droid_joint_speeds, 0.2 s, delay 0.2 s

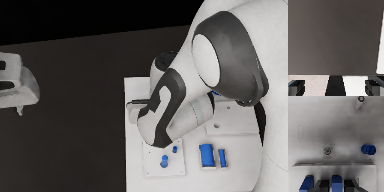R joints 9 21 4 -150 -10 171 75, 405 -135 27, 0 0 -100, -12 -99 0, 19. L joints -1 -37 0 -158 0 119 44, 330 244 308, -2 0 -100, -1 -100 0, 78. Camera -112 9 963, 55 -9 -83, -16 -99 0

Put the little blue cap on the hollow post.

[-0.20, -0.34, 0.15, -0.03, 0.17, -0.31, -0.22, 0.73, 0.00, 0.00, 0.00, 0.00, 0.00, 0.00, 0.00, 0.00]
